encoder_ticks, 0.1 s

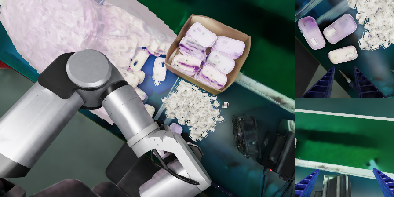R joints 1 -48 -13 -127 -50 60 -85, 442 -322 244, 80 20 -57, 26 -97 2, 103. L joints -68 21 -77 -115 60 92 -83, 173 -38 97, -1 0 -100, 91 -42 -1, 39. Camera 318 46 754, -10 17 -98, 57 -80 -19
2057,1498,1899,598,1481,2735,1083,103,1279,2285,1177,734,2727,3097,1103,39

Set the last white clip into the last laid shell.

2057,1498,1899,598,1481,2735,1083,103,1244,2352,1209,638,2788,3123,1161,81
